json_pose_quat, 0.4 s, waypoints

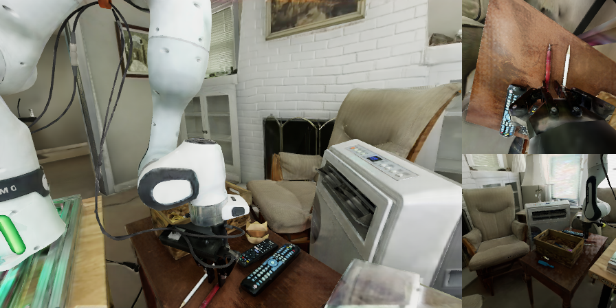R 345 -119 22, 0 -1 -100, -53 85 0, 22. Camera 177 -549 452, 46 85 -25, 87 -49 -7
{"arm": {"position": [0.345, -0.119, 0.022], "rotation": [0.001, 0.276, -0.961, 0.002], "gripper": 0.022}}

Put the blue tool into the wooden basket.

{"arm": {"position": [0.347, -0.078, 0.145], "rotation": [0.000, 0.240, -0.971, 0.018], "gripper": 0.055}}
